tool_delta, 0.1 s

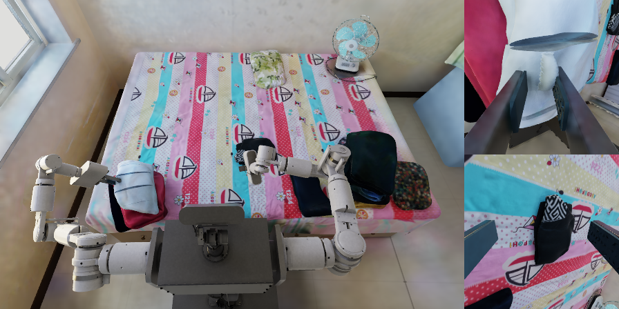R 66 1140 705, -15 81 56, -20 -58 79, 87. L -589 1119 602, 59 79 17, 76 -61 21, 21. Camera 1331, -1 83 56, 100 1 0

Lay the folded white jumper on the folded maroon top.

R441487515500479528504 L501474517500500500479
